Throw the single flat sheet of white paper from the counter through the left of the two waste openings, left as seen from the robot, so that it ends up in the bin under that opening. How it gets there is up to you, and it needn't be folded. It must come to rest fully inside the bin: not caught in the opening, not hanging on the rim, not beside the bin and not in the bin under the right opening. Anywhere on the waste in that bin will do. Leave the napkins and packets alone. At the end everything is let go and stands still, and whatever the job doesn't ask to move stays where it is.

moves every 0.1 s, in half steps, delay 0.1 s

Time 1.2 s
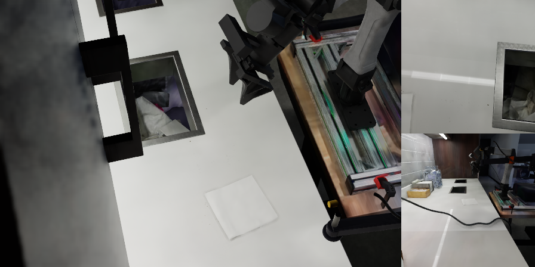C554 R522735441436573477465500594056

R498588442507498487500
R500588442507498487500
R497590444507496487500
R499594444507496487500
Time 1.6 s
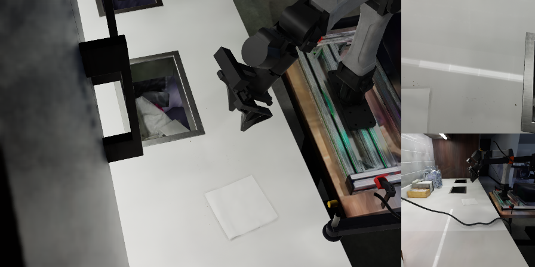C554 R522745431441577475461500592056

R498594448507496489500
R500600451507496489500
R498600456507496489500
R497596460506498491500
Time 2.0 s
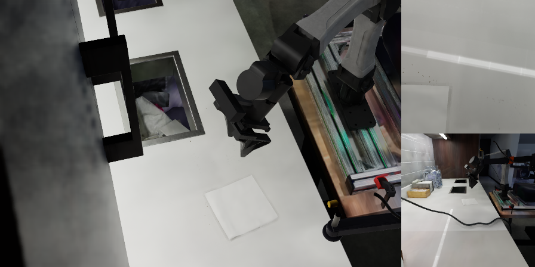C554 R522757422445580474458500591056

R498576473506498493500
R498568481503500495500
R499562487
R499564489503502495500
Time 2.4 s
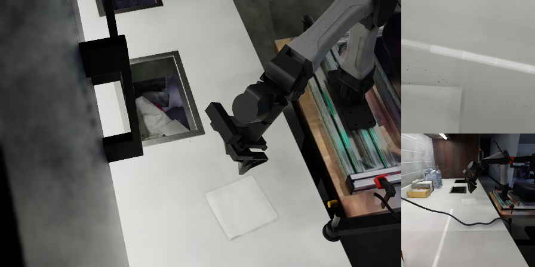C554 R521763418447581474457500590056

R502566490505502495500
R506560493506500493500
R507554498507500496500
R506550501507502496500
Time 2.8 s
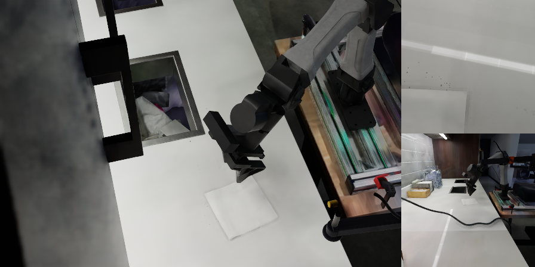C554 R520768416447580473457501590056

R505552503507502496500
R507556504508502494500
R507556506508502494500
R509550506508502494500
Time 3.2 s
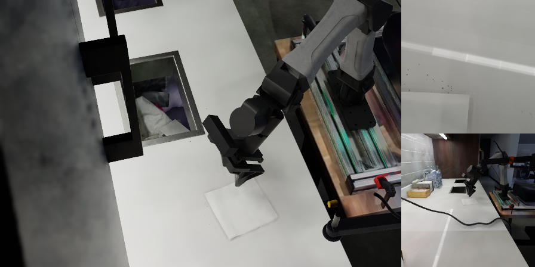C554 R519771415446580473457501590056

R510544509508500494500
R510538509508500494500
R510538509508500494500
R512538509508500494500
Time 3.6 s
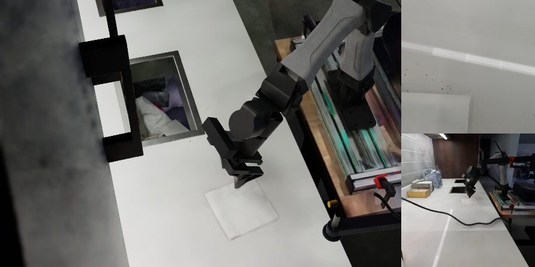C554 R519772415446580473457502590056

R512538509508500494500
R512534509508500494500
R507522506505502495500
R501506502
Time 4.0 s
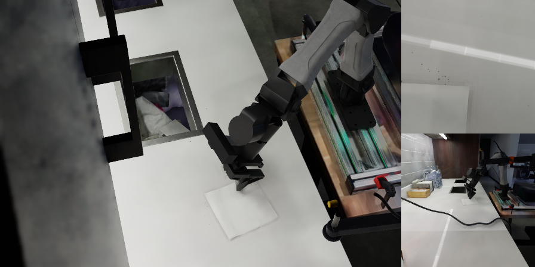C554 R520776415448582475457500590056

hold
hold
hold
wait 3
R501502502502500500460
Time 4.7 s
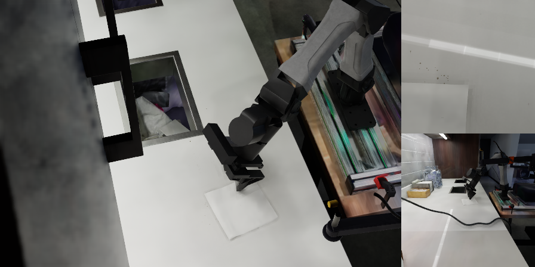C554 R520776415448582475458500591056

R501502502502500500460
R501502506502498499460
R498502508502500499478
R506504501501496496493
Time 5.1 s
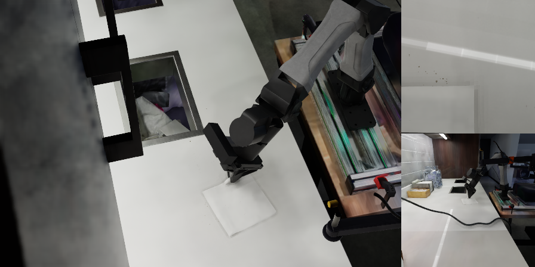C554 R520776415447581477459499591007

R506502499500496498493
R506502499500496498493
R503466503
R500430508498498500493
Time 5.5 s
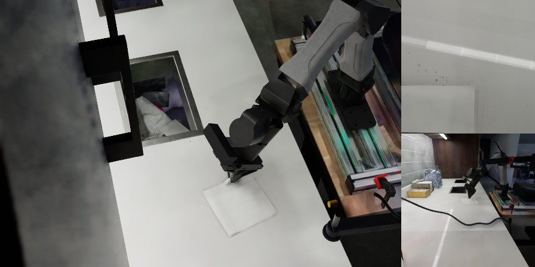C554 R520776416447582477458498591007

R486388521497498503493
R467350533491500510493
R468370529491502512493
R481404520491502512493
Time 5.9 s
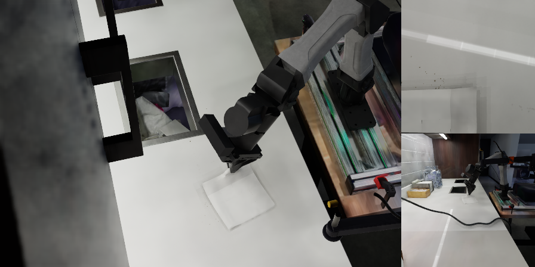C554 R517763419449583477457499590007

R498446508494500509493
R503472503497498505493
R500472498494500507493
R497470497494500509493
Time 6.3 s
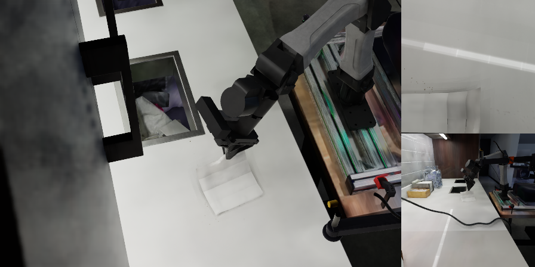C554 R517760421449583478458498591007

R495470497494500509493
R495472495494500507493
R495480495495500505493
R495490495
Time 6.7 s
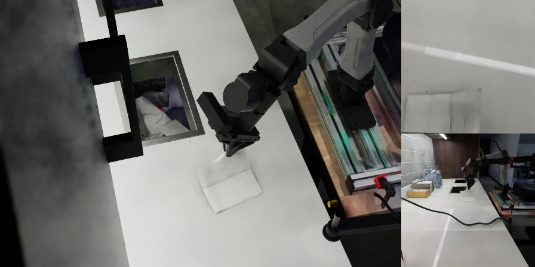C554 R517757421447581476458499591007

R495494495
R495494495
R495494495
R495494495
R495494495
R495494497
R497496497
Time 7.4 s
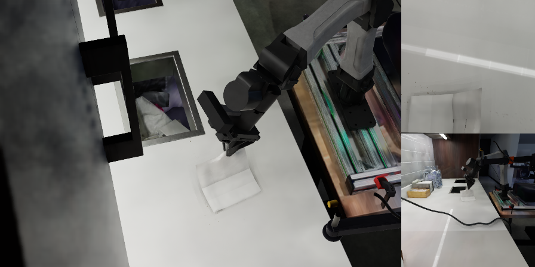C554 R517757421446581475457499591007

hold
hold
hold
hold
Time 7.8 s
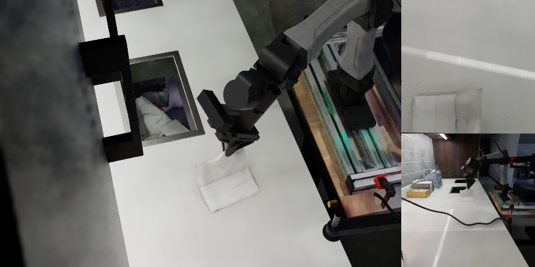C554 R516756420446580475457499590007

R487484518500500502493
R477466534
R459440556499500506493
R446424584498500508493
R451434591
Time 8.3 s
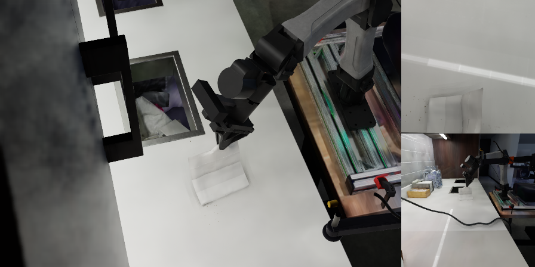C554 R511750423443578472458501591007

R461452585503496503493
R472470573505492497493
R476488570505492495493
R472494573505492495493
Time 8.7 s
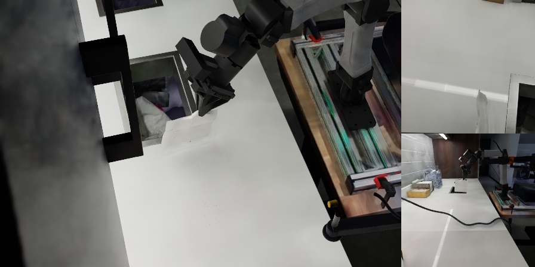C554 R500737438437572471460501592007

R465502574505494495493
R463512573506494493493
R458522572504494491493
R456536570505492487493
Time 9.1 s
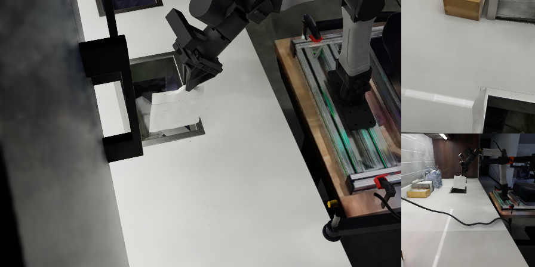C554 R493731450433568471460500592007

R456546570506492485493
R458548570506492483493
R460544569506492485493
R460548569504494484493
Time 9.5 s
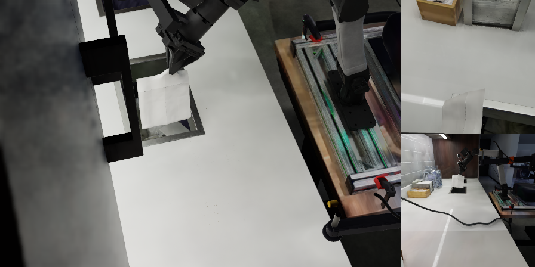C554 R483732462434569471460499591007

R462558569504494484493
R463566567504494484493
R469586558502494484493
R473602549502494484493
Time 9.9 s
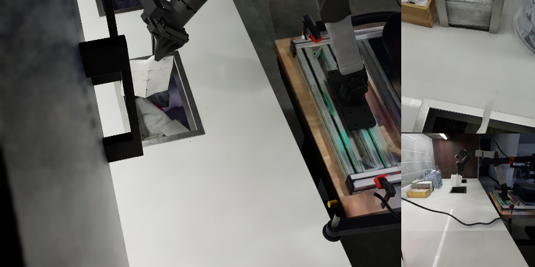C554 R476735473434570472460499591007

R478606540501494486493
R479616528501494488493
R483626520500496490493
R488622514500496490493
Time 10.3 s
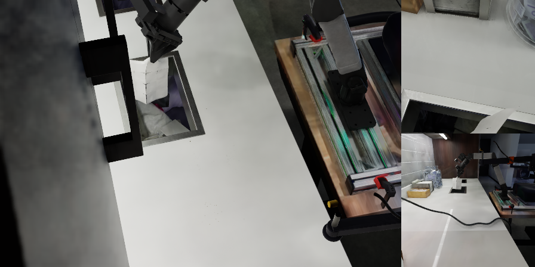C554 R474746478436571471458500591007

R490610508500498492493
R490576508501498496520
R490554508500498498520
R494542509501500496519
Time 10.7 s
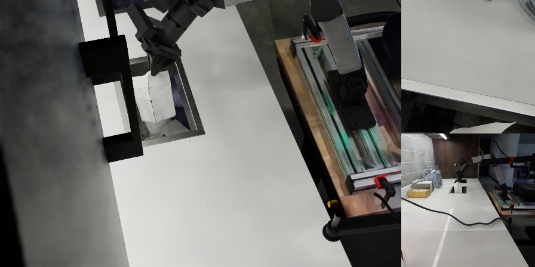C554 R473755478437572470457500590028

R498540508501500494500
R502544509500500490500
R506546508500500490500
R522520510501508488505
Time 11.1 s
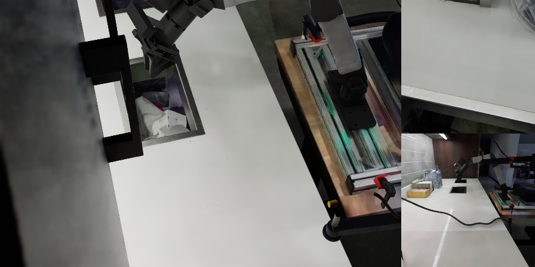C554 R472755478436571470457500590027

R537486509501516486505
R554436507503524488512
R570394509503532488508
R578354509504538493513
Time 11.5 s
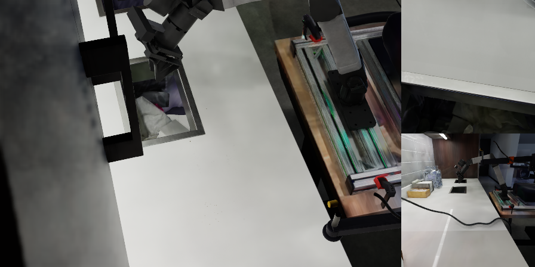C554 R477756480441577475464503593041

R561366505504530499507
R568372500505530497505
R560426500504522493500
R549464502503518488500
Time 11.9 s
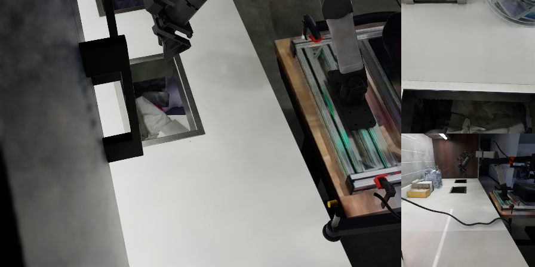C554 R482737480436575484476501597049

R539484501502512490500
R531484501501508494500
R523478499502506499500
R519478498
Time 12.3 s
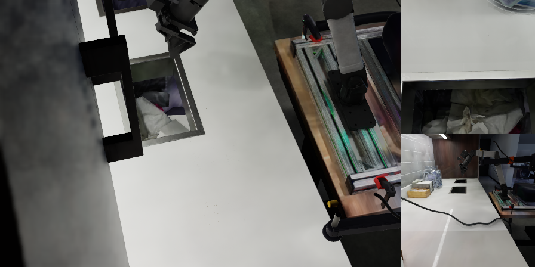C554 R485738481439578486480501598049

R515476498
R511474497
R504478499
R500488500
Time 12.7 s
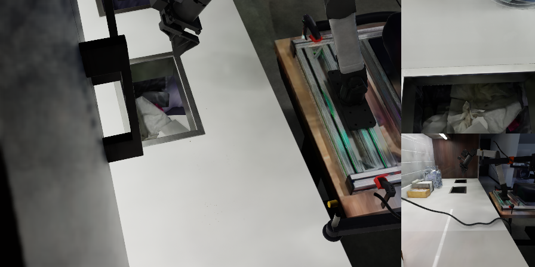C554 R487735481439578488481501598049

hold
R498506500
R496508499
R496508499
R496506499
R498506500
R498506500
R498506500
R498506500
R498506500
R498506500
R498506500
R498506500
R498506500
R498506500
R498506500
R498506500
R498506500
R498506500
R498504500
